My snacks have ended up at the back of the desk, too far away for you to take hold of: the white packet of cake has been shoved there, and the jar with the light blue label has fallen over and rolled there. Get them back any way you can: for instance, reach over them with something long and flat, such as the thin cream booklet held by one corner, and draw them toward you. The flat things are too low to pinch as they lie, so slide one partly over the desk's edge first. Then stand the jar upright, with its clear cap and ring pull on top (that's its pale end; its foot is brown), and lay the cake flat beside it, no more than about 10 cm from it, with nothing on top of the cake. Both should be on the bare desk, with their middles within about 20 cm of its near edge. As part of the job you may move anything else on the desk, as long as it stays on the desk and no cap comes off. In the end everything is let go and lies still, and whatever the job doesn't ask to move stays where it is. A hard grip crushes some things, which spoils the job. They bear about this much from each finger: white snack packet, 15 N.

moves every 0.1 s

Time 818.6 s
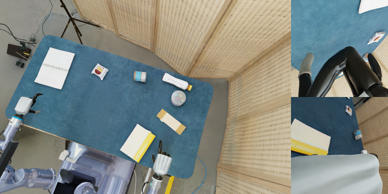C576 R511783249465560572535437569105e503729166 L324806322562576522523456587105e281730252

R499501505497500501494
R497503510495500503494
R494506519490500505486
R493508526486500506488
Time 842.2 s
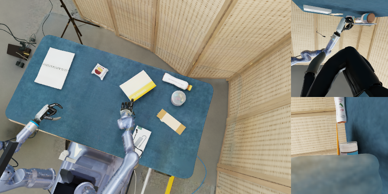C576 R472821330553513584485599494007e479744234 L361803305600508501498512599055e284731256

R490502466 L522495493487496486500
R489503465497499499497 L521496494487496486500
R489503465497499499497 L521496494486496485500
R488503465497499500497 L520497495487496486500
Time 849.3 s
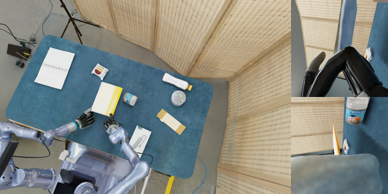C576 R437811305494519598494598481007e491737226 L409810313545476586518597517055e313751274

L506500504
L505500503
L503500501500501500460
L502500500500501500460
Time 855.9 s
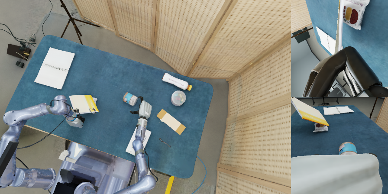C576 R477816320423548542548500588098e494757206 L387799304473563573484572432007e345717285

R502502500 L496500471498500500498
L495501467498499500498
L496501470
L495500470498500500498
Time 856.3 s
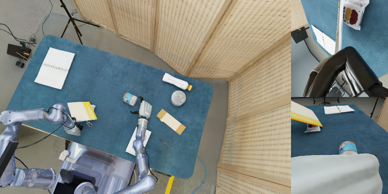C576 R477816319423548541547500588098e494757206 L385799292472564571484570431007e341717285

L495500467
L496501470498500500498
L496501470
L495500466498499500498
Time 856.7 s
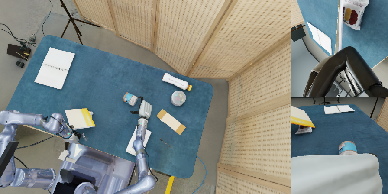C576 R478816319423548541547500588098e494757206 L383799279471565570485569429007e339716285

L497500474
L498501482
L498501485
L500489492
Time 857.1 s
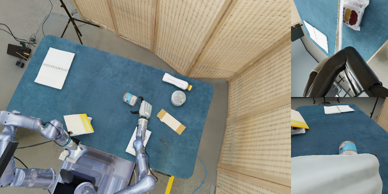C576 R478816319423548541547500588098e494757206 L382798272471566569485568428007e339715285

L501480501
L501479506
L500488504
L501491502
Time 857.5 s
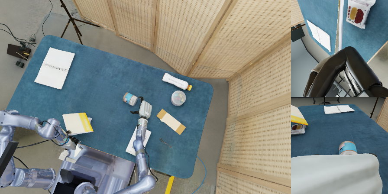C576 R478816319423548541547500588098e494757206 L382792273471566569485568429007e338712284

L500490502
L501489503
L500491502
L500492502
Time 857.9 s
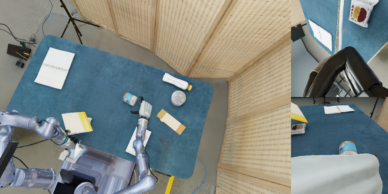C576 R478816319423548541547500588098e494757206 L382788274471566569485568429007e338710284

L500493502
L500493502
L500493501
L500496501
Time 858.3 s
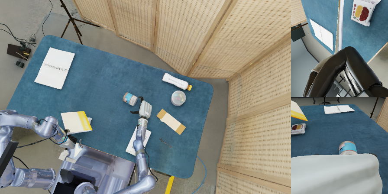C576 R478816319423548541547500588098e494757206 L382785274471566569485568429007e338708284

hold
hold
hold
R500502505500501499500 L494502504
R501504510499501497500 L487505508501500499498
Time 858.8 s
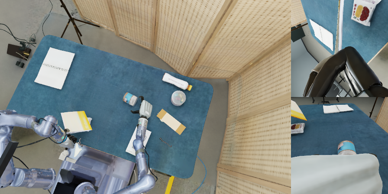C576 R479816321424550542548499588098e494757207 L381786275471566569485568429007e336709284

R499508513499500497500 L477509514503500499498
R498511514498500497500 L473511517504500498498
R497510513 L474510516504500499498
R494509510499499499500 L474510515504500499498
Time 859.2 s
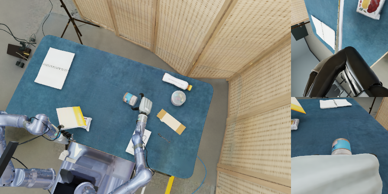C576 R479820326426554541548499588098e490758214 L371790282473563573486572432007e324710283

R493511507 L473511516504500498498
R492511506 L470511517504500499498
R491511504 L470512517505500499498
R491511504 L470512516505500498498
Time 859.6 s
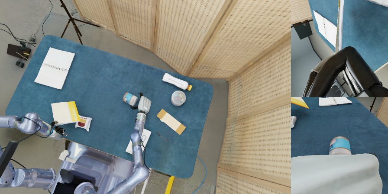C576 R477824329427555540548499588098e486761216 L359794289475559577486577437007e311712279

R491512504 L470512515505501498498
R491511503 L469512514505500498498
R491511502 L469513513505500498498
R491510503 L469513513506500499498
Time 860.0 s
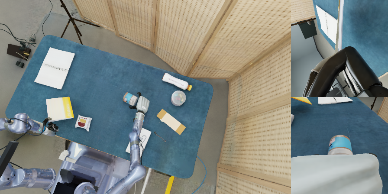C576 R474829330427554540548499588098e481765217 L346799295478553582487582444007e298713271

R493508502 L468513512506500499498
R494505501 L468514510506500498498
R496504501 L467514509506500498498
R497503501 L468514507506500498498
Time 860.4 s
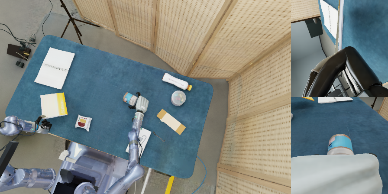C576 R473830331427554540548499588098e478767218 L333805300481546587489587452007e287715260

R497502500 L467515505507500498498
R498501500 L467516504507500498498
R498501500500500500460 L466516500507500498498
R498501500500500500460 L467516497508500498498
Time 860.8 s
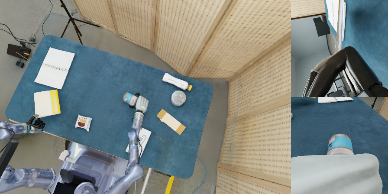C576 R473831331427555540548499588074e478768218 L319811302483536592490592462007e278717246

R498501500500500500460 L469517494508500497498
R498501499499500500460e503496502 L472518490508501497498
R498501499499500500460e503496502 L470518487509500497498
R498501499500500500460 L471517485508500497498
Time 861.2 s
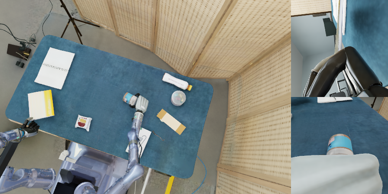C576 R473831331427555541548499588068e478767218 L307817299487524596491596475007e273720228

L475516480508500497498
L478515476509500497498
L479516473509500497498
L482516472509500497498
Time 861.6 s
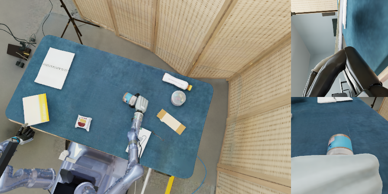C576 R473831331427555541548499588068e478767218 L298823290490511599494599488007e274723212

L484517471508500497498
L489514477506499497498
L493518485504499498498
L498524490503500499498
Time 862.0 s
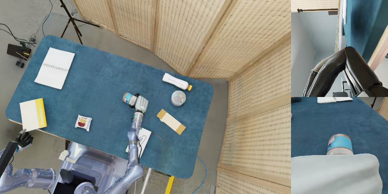C576 R473831331427555541548499588068e478767218 L293828282490504599496600495007e275726205

L500517494
R500492500 L502515499
R500485500e517481504 L503516502
R503483501e516481504 L503517500
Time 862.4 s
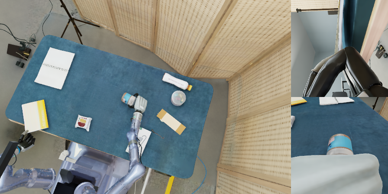C576 R471828330426554539547500588068e482763219 L293837281490504599496600496007e276734204

R507484502 L502511500
R503486502 L502506501
R503487503 L502504500
R503488503 L503504499
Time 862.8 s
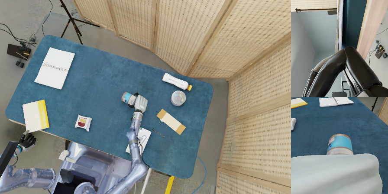C576 R471824330426555540547500588068e485759219 L293839281490503599496600496007e276736205

R503488503 L503504499
R503489502 L502503500
R503489502 L502503500
R504491503 L502503499
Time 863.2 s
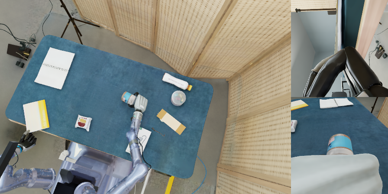C576 R472821330426555540547500588068e487756219 L293840282490503599496600496007e276737205

R503494503 L502502499
R502496502 L502502499
R502496502 L502502499
R503496502 L502501499
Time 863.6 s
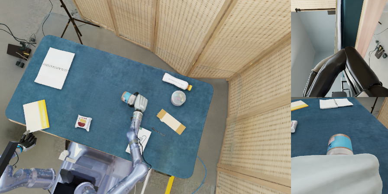C576 R472820330426555540547500588068e487756220 L293840281490503599496600496007e276737205

R504496502 L502501499
R502497502
R501498501
hold
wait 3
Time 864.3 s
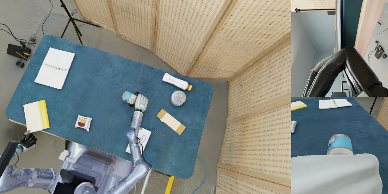C576 R472820330427555540548499588068e488755219 L293840281490503599496600496007e276737205

R497499497500498498490 L500500500500500500536
R493498494500496496490 L500500500501500500536
R488497486499492492490 L500500500501500500520
R484496481498489489490 L499500500500500500505
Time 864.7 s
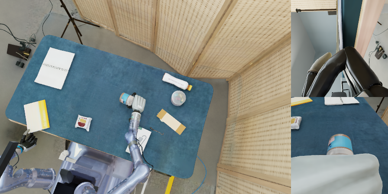C576 R468818327428561533539496592068e490753218 L294841281491503600496600497031e276738205

R482495479498488488490
R482494477499488487490
R482495477499488487490 L497499494
R483496478500487487490 L495500488
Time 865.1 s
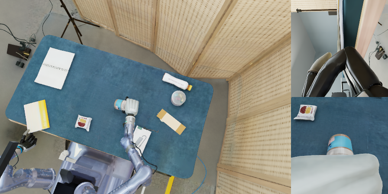C576 R459815318436575520520491598068e494746217 L293840280491502600497600497031e276737205

R483495480501487487490 L491499477
R483496480501487486490e504483503 L490497470
R483497481501487486490e502483505 L489490469
R483496482502487486490 L491482472
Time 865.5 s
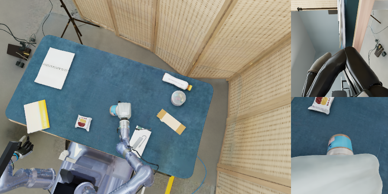C576 R451813309450586510498488599068e496739218 L289837269490503599496600497031e277731201

R483497483502488487490 L494482481
R483497484503487486490 L497487488
R483497485503487486490 L499493495
R483498485503487487490 L500497498
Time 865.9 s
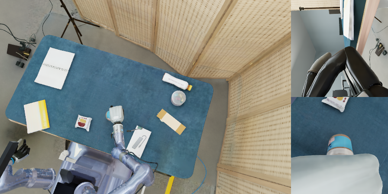C576 R445812303465593505480487597068e496736219 L288833265490503599496600497031e277726199

R483498485504488487490
R484499486505488487490
R483499487505487487490
R482500488505487487490
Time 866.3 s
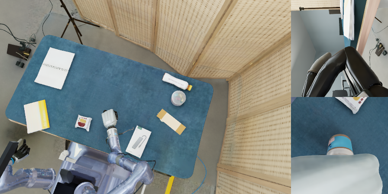C576 R437811297485599507457487589068e494734222 L288833265491503600496600497031e277725199

R480500488506487488490
R480501488506488488490
R480501489506488488490
R479501490507488488490
